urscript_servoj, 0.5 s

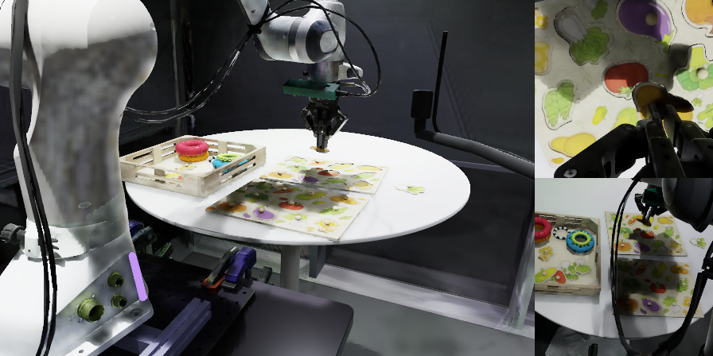R joints -2 44 -8 -90 9 137 -1, 718 -95 82, 9 3 -100, 19 98 5, 11. Camera -346 -408 371, 86 38 -33, 40 -92 0
servoj([-0.0304, 0.7651, -0.1358, -1.5772, 0.1577, 2.3857, -0.0219])
rq_move(222)

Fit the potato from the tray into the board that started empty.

servoj([-0.2401, 0.9882, -0.0223, -1.2152, 0.1158, 2.2845, -0.5524])
rq_move(254)
